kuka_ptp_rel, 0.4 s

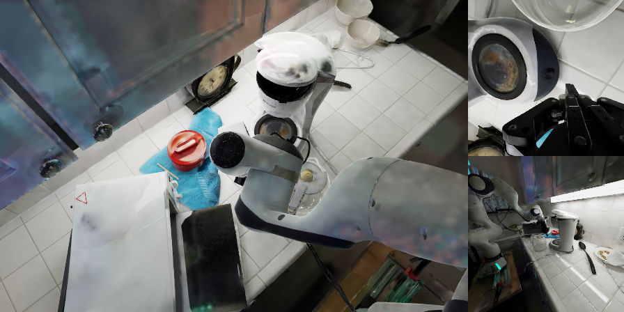R joints -56 0 56 -134 -34 138 7, 534 -63 91, 14 -37 -92, -30 87 -39, 0. Camera 276 236 907, 34 -31 -89, -68 -73 -1

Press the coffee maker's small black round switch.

PTP_REL {A1 -0.48, A2 -0.32, A3 0.60, A4 -0.21, A5 -0.09, A6 0.25, A7 0.08}
